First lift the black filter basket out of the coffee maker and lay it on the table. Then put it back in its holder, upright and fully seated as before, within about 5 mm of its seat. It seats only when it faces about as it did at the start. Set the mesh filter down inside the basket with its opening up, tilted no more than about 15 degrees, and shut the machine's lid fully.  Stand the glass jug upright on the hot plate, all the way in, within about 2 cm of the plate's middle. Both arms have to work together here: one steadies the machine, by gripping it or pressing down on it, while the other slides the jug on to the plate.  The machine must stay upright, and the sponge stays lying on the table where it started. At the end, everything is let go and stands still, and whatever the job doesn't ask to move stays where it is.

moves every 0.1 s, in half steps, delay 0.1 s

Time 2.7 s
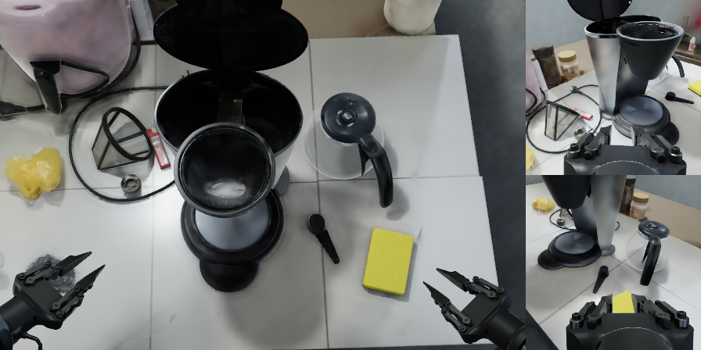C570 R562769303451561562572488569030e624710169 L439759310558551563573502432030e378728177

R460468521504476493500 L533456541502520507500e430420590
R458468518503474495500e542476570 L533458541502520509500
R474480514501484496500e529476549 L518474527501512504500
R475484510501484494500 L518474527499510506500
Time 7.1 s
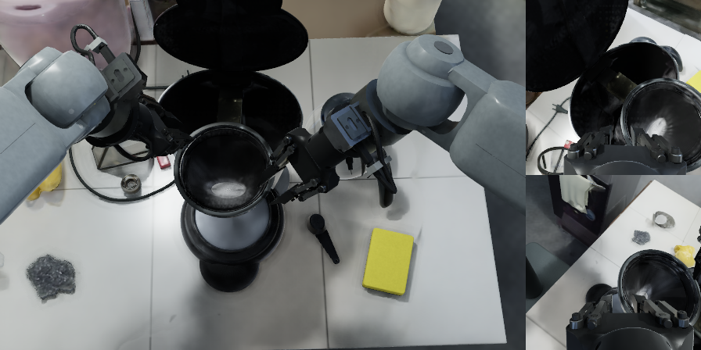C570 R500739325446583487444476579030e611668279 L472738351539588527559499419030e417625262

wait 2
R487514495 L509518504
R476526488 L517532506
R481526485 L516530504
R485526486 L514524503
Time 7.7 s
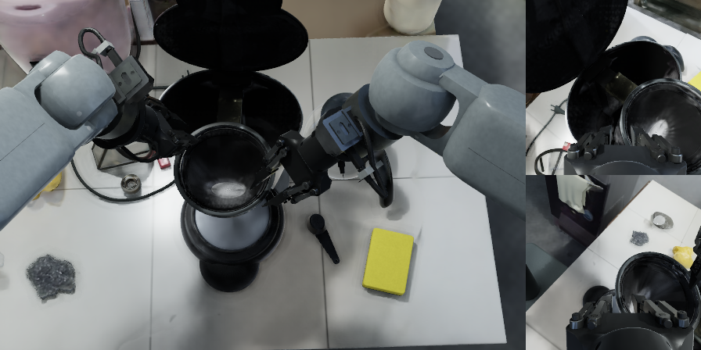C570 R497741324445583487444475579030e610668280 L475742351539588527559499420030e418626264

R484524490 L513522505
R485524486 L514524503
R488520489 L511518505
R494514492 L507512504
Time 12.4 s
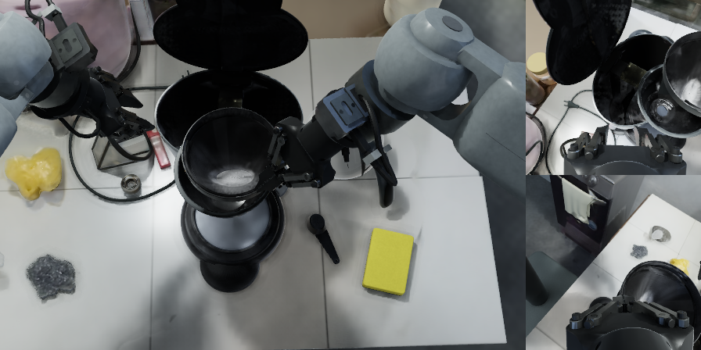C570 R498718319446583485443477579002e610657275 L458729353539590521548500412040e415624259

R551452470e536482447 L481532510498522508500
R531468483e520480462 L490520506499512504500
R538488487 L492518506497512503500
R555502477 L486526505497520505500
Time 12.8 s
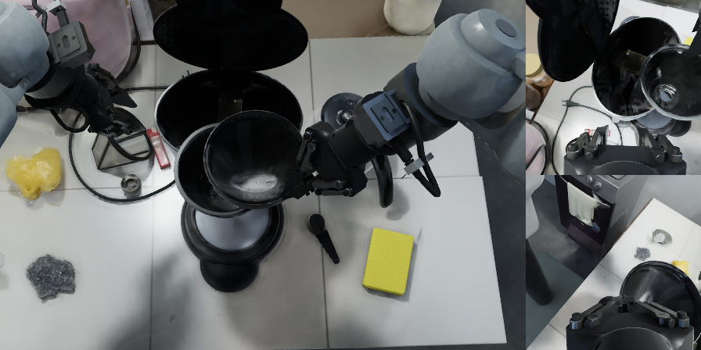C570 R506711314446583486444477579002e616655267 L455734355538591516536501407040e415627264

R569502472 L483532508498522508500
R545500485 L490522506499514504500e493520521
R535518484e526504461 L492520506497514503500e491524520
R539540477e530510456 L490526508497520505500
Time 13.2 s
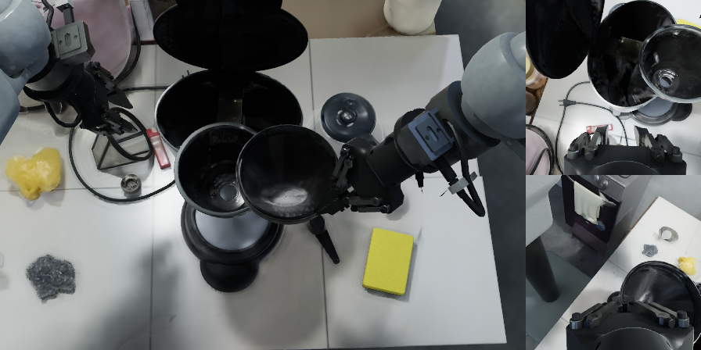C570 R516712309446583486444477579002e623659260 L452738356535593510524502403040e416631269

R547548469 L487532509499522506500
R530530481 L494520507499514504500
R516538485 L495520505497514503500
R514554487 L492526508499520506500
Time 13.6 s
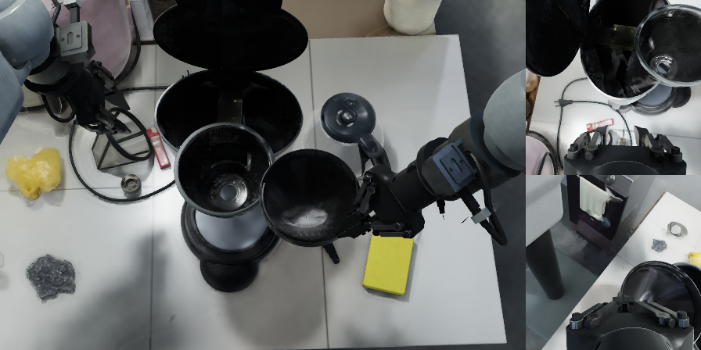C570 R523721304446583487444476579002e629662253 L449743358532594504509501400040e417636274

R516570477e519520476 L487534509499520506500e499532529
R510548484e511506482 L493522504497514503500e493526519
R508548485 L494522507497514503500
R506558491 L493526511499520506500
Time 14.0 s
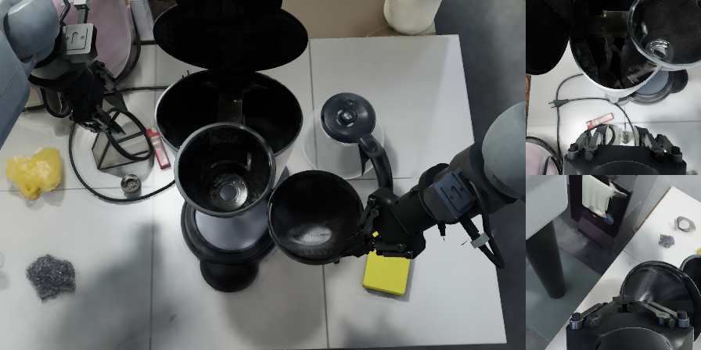C570 R525731301446583486444477579002e631665250 L447748359529596500498500400040e417640278

R506574483 L491532510499522506500
R503552486 L495522505497514503500
R503552486 L492522506497514503500
R502562490 L492528508499520506500e499532520
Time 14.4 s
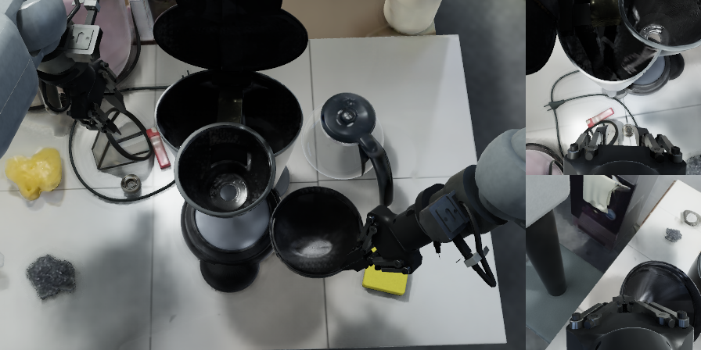C570 R526743299446583487444476579002e633669249 L445752361525597495485499401040e419644282

R504576484 L491534510498522508500e500536525
R503552488 L499522506497514503500
R505552489 L496522507497514503500
R506564491 L491526510499518506500
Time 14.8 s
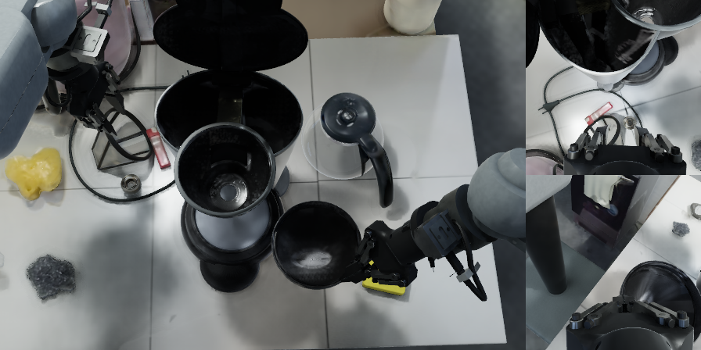C570 R527754298446583487444476579002e634672249 L443757363520598491473497404040e420650286

R508576485 L489534510499522506500
R505552489 L495524505499514504500
R505552489 L492526506497514505500
R506564493 L489530510496522507500e507538520
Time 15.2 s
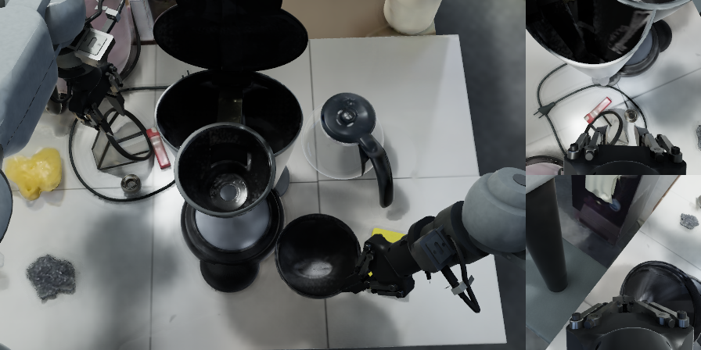C570 R528766296446583487444476579002e634675250 L441762365515598489461495408040e423654290

R509572488 L489536512498522508500e505542520
R506564493 L493534511499522504500
R503556497 L491530510497520505500
R501548496 L494528509497518505500
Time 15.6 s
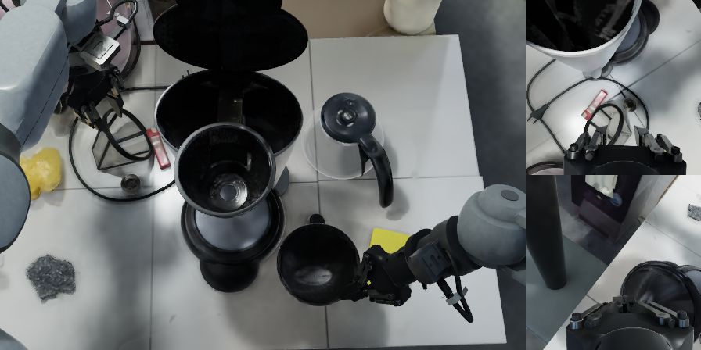C570 R529778295445583487444476579002e634678252 L438768367508599485447492416040e425661293

R501538496 L496522507499514504500
R500522498 L497514503500506502500
R500510500 L495516503500508502500e493522504
L493518504499512504500e492528506
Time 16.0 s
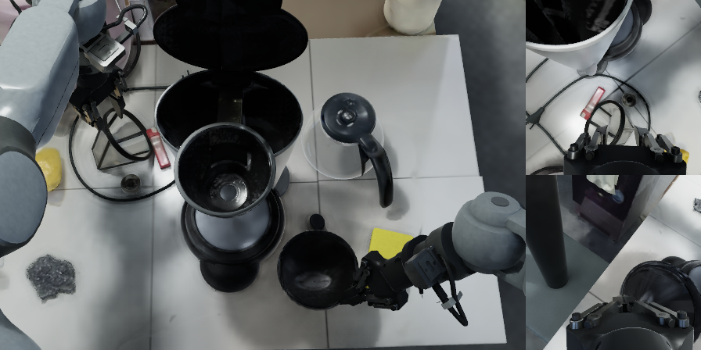C570 R530784295446583486444476580002e633679254 L436771369503599484440490421040e427665296

L500520502498510501500
L501516502498508501500
L500514502498508501500
L498512501500508502500
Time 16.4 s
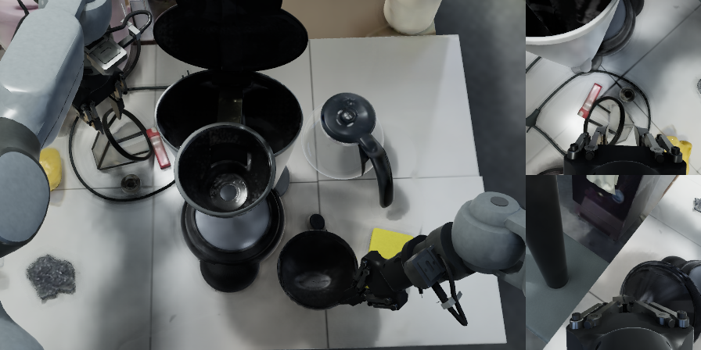C570 R530785295446583486444476579002e633679254 L435774370500599484434488425040e427669297

L498512501500508502500
L498512500498508501500e493522504
L500512500e491520502
L504508499
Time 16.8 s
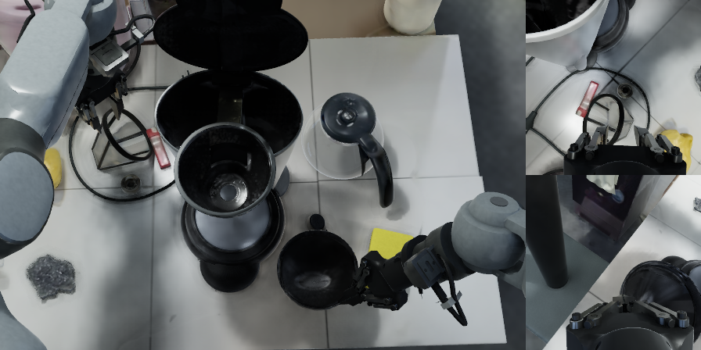C570 R530785295446583486444476579002e633679255 L434776370497599483431486429040e427671297

L502502499
L501502496
L501502496
L501502496
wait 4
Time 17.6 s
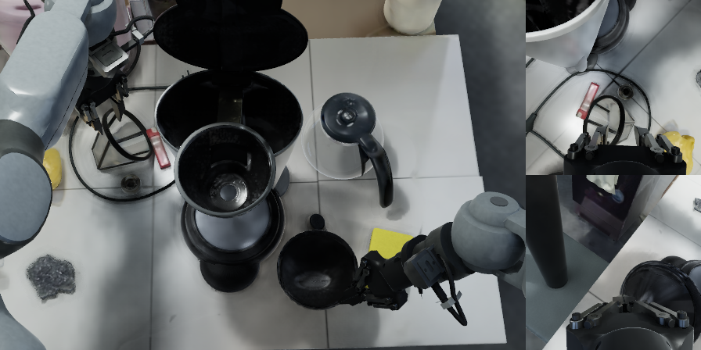C570 R530785295446583486444476579002e633679255 L435776370498598483431486429040e426672297

R500504500
R500508500
R500510498
R500512498
R500512498
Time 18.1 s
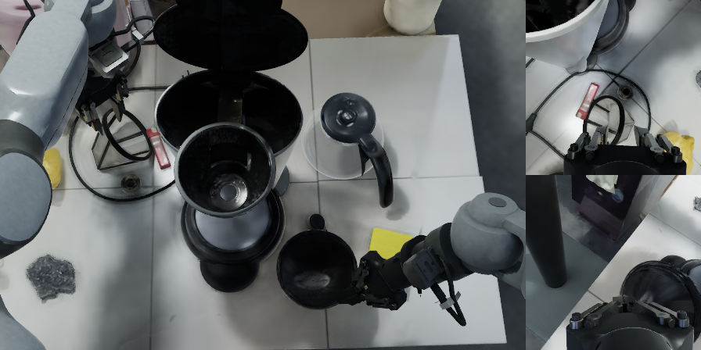C570 R529786295445583487444476579002e632679255 L435777370498598483431486429040e426672297

R503514497
R503514497
R503514497
R500500500
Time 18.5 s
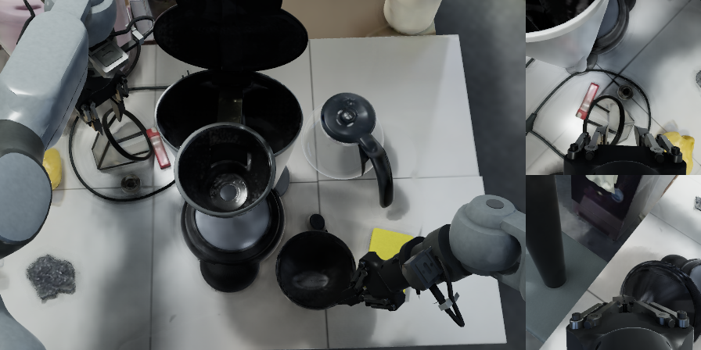C570 R529787295445582487444475579002e632679256 L435777370498598483431486429040e426672297

R500500500500500500498
R500500500
hold
hold
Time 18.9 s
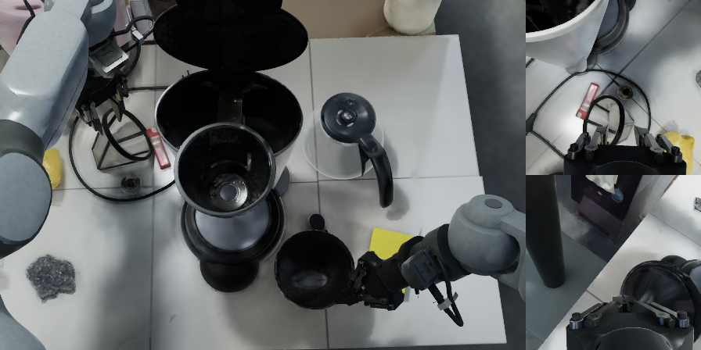C570 R529787295445582487444475579002e632679256 L435777370498598483431486429040e426672297

hold
R502500499500500500536 L499526496
R502500499500500500536 L499548489500504500500
R502500499500500500529 L496550484
R500500498500500500510 L498542485498504500500
L498534491e482522499
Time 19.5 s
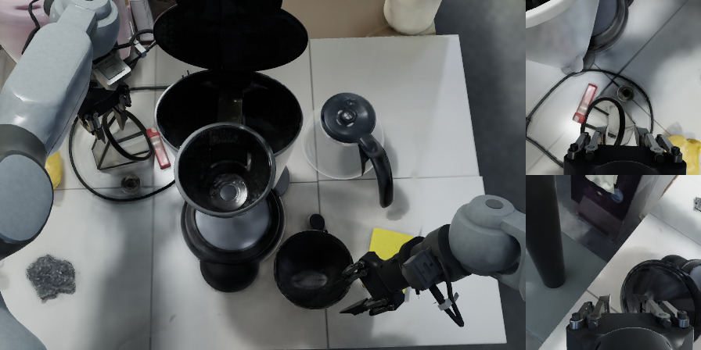C570 R529788295445582487444475579036e632679256 L435783369498599483429487431040e425674298

L496532491e480524499
L504524493
L505518495
L501516496
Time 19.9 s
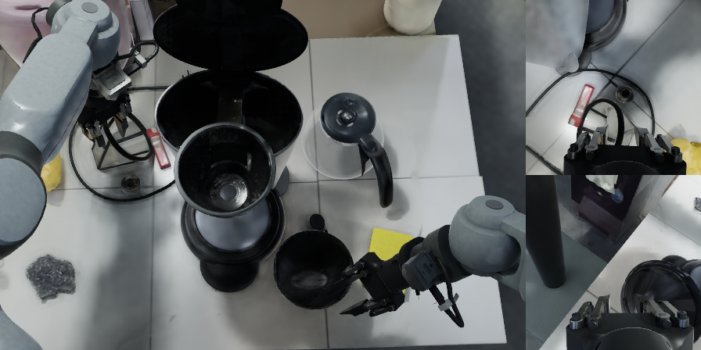C570 R529787295445582487444475579037e632679256 L434789368498599483429487431040e423678298

L501518496
L499516496e488518499
L499516498e486518499
L503514497
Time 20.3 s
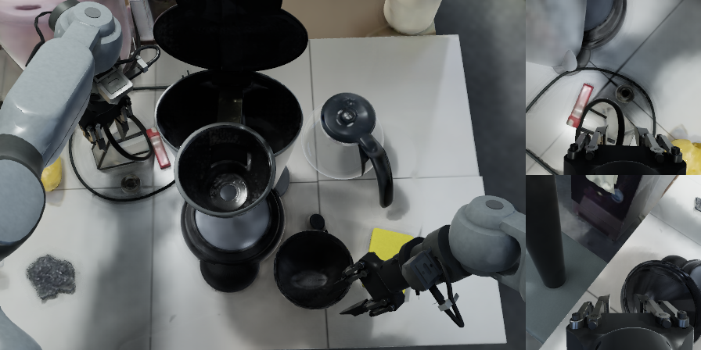C570 R529787295445582487444475579037e632679256 L434791367498599483429487431040e422680298

L501514496
L500508498500500500460
L500506498500500500460
L500504498500500500472
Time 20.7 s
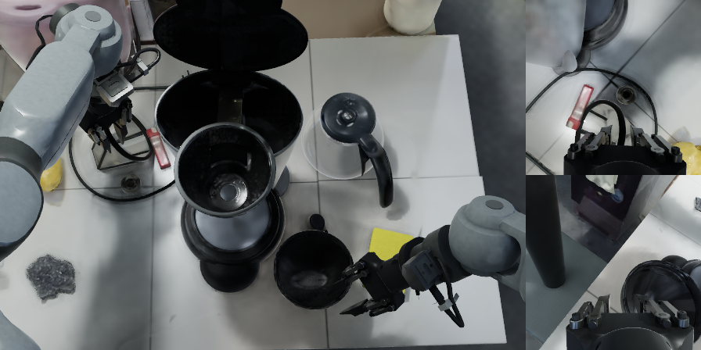C570 R529787295445582487444475579037e632679256 L434793367498599483429487431008e421681298

L499504498500500500492
L503506497500500500495
L503506497500500500495
L502504499498502500495
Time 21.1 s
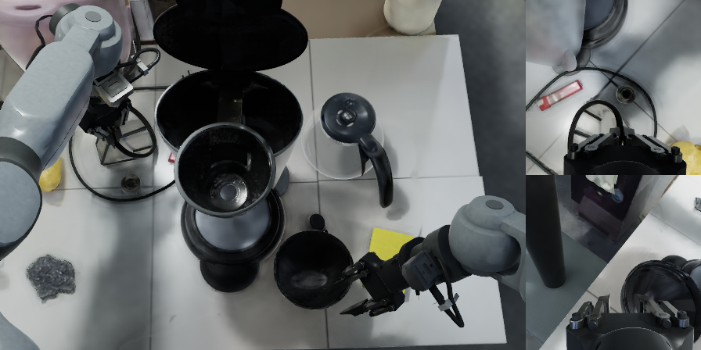C570 R529787295445582487444475579037e632679256 L434792367498599484429487431006e421681298

L502504499
L502506499
L503506497
L503506497
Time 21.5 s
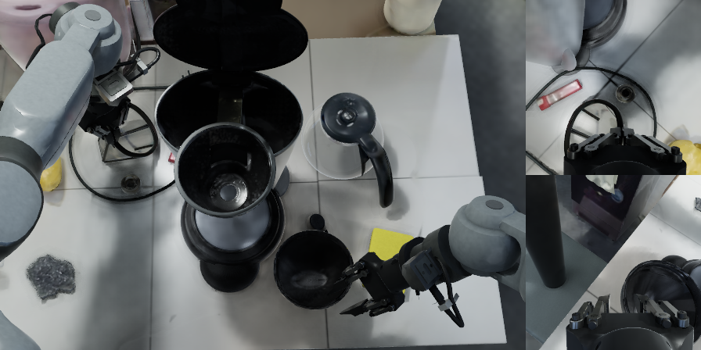C570 R529787295445582487444475579037e632679256 L434792367497599483428487431005e421681298

L503506497
L503506497
L503506497
L503506497
R500504500499500498483 L498480491
R498506500499502498483 L495454488
R498504500499500498468 L490434489
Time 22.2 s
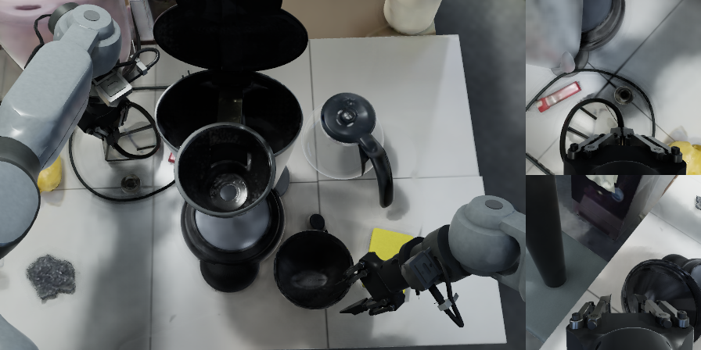C570 R529788295445583487444476579028e632679256 L433790366498598483428486432004e420679297

R496502499498500500476 L488430491
R499502498500500500488 L488432489
L490432489
L495458495
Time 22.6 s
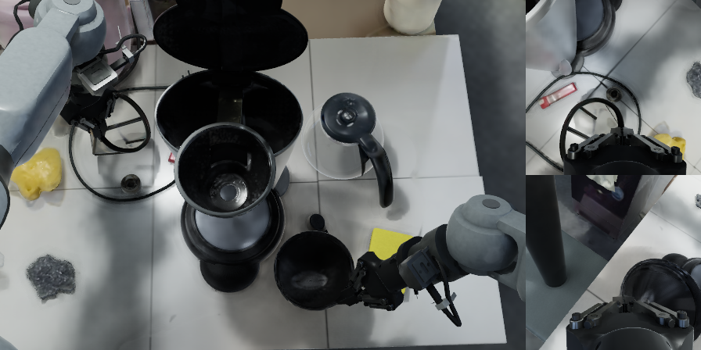C570 R529788295446583487444476579002e631679257 L430775364498598483428486432004e416670294

L500484500
R500488500
R500474500
R498458501
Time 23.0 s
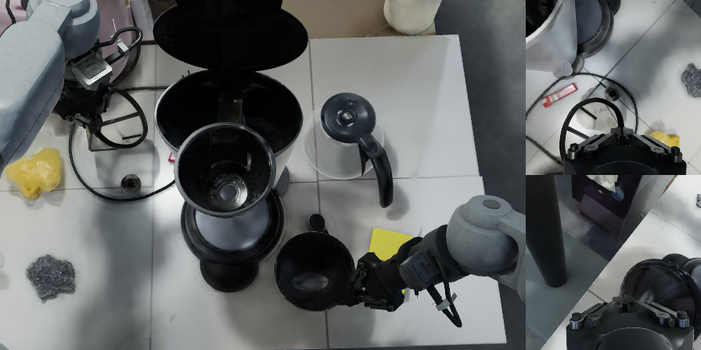C570 R529787295446583486444477580002e632679256 L430773364498599483428487432004e415668292

R495452505
R497456505
R497466505
R497472505
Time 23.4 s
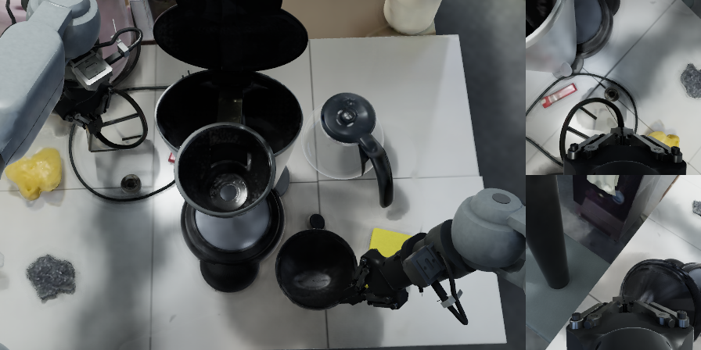C570 R529780295446583486444477580002e633678253 L430773364498599483428487432004e415668292

R497476505
R497478505
R497482503
R497482503
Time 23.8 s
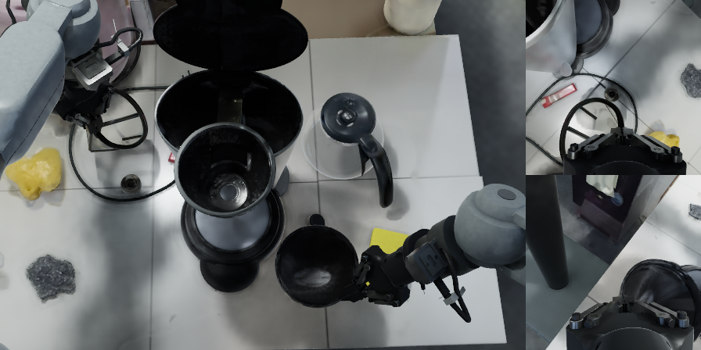C570 R529776295446583486444477580002e633677252 L430773364498599483428487432004e415668292

R497482503
R497482503
R498488501
R497492503
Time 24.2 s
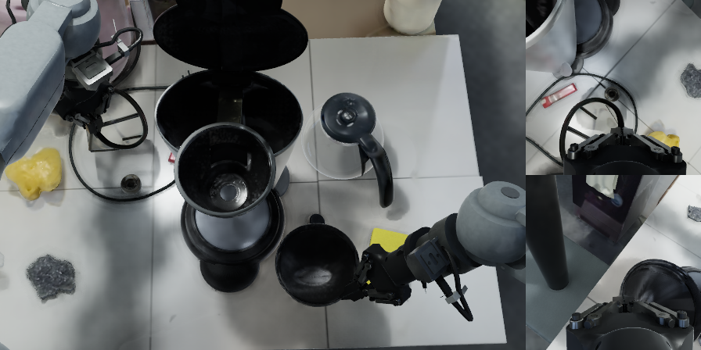C570 R529774295446583487444477580002e634677251 L430773364498599483428487432004e415668292

R499494504
R499494504
R497494503
R497494503
R500496502
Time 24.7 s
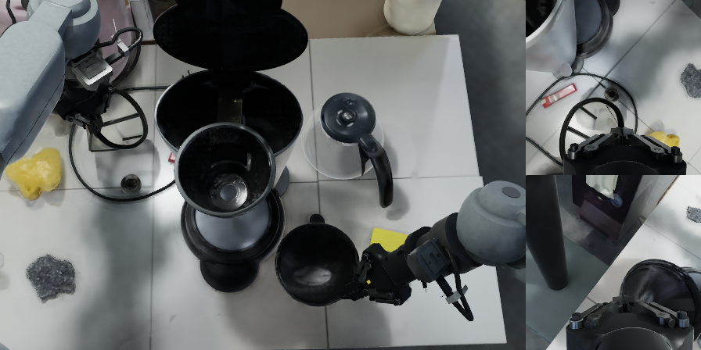C570 R529774295446583487444477579002e634677251 L430773364498599483428487432004e415668292

hold
hold
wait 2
R497470503
R494442507
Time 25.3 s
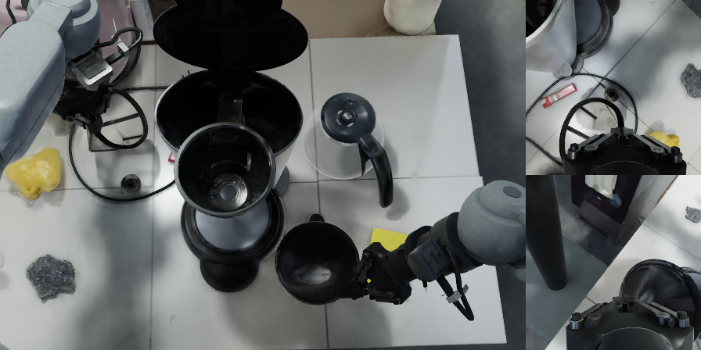C570 R529772295446583486444477580002e634676250 L430773364498599483428487432004e415668292

R492426516
R495446513
R497446512
R498436508
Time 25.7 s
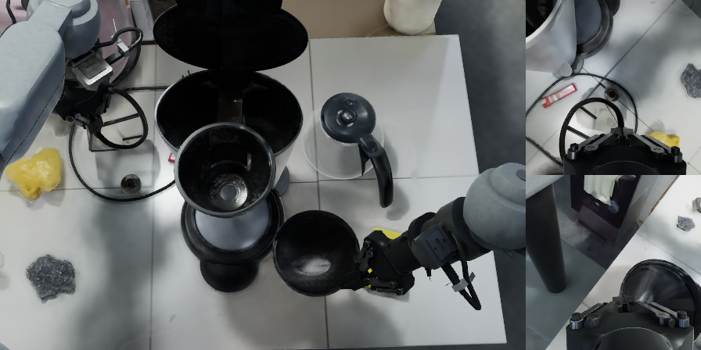C570 R528761296446583486444477580002e634674249 L430773364498599483428487432004e415668292

R497426512502500500498
R497446512
R497446512
R498436508
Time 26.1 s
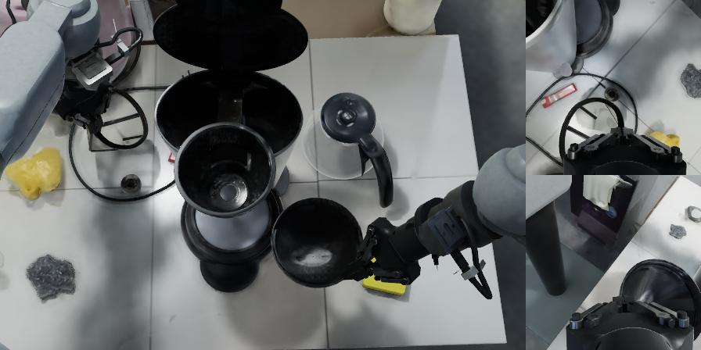C570 R527747297445583486444477580002e634671248 L430773364498599483428487432004e415668292

R495426511
R498448510
R493448511
R491436512500500500498
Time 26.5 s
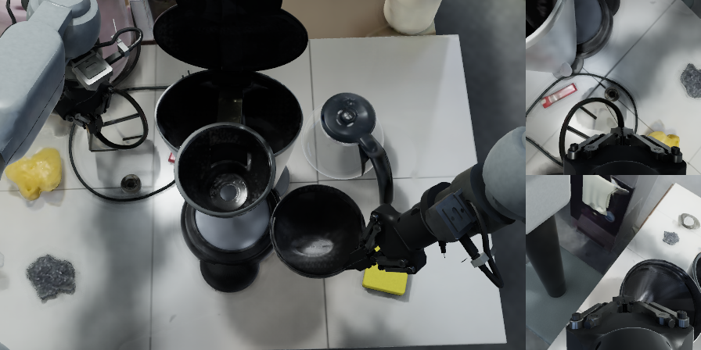C570 R527736298445583486444476580002e633668247 L430773364498599483428487432004e415668292

R488426515
R491448512e484462504
R483454516e477452511
R475448525
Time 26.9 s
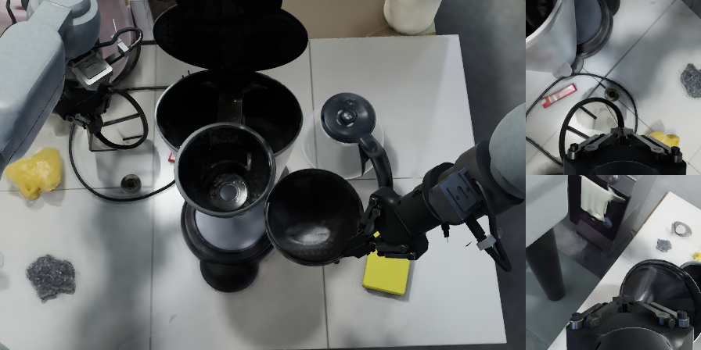C570 R524724300445582486444476580002e630662249 L430773364498599483428487432004e415668292

R468438529500500500498
R477458519 Le506490500
R468474527 Le506490500
R454478536e452450535 L496498501
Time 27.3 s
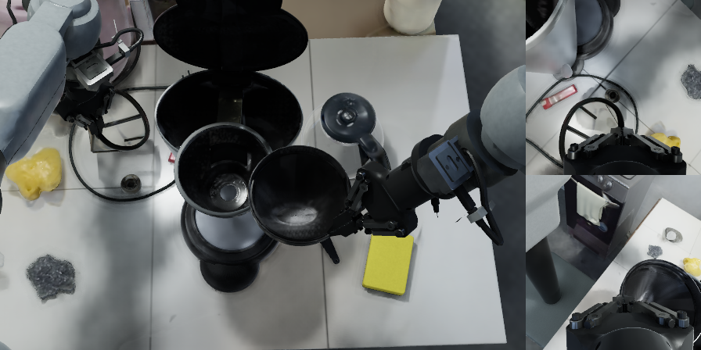C570 R518714305444582486445476580002e624653254 L431773363498598483428486432004e416667293

R442478541e440444543
R462490528
R460502529
R448514536
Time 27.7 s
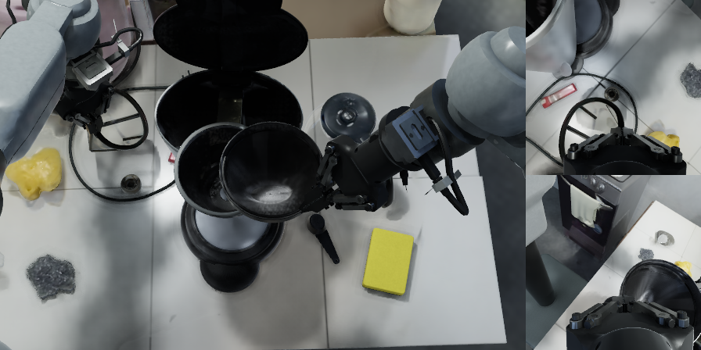C570 R509710311444582486445475580002e615646260 L430773364498599483428487432004e416667293

R436520540
R457516522
R465530518
R459546523
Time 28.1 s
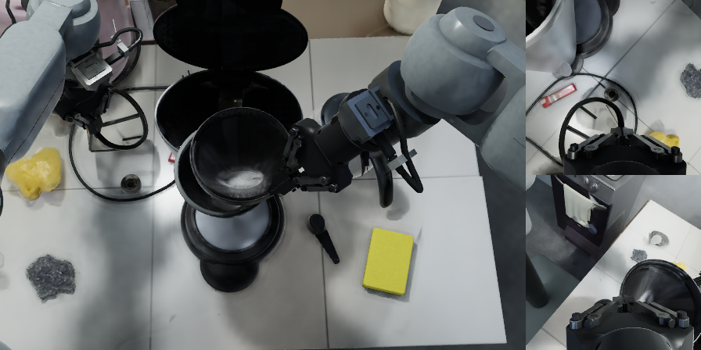C570 R500713317444582487445475580002e608644268 L430773364498598483428486432004e416667293

R457556522e459498539
R475566516e474506530
R492574515500500500498
R501572511
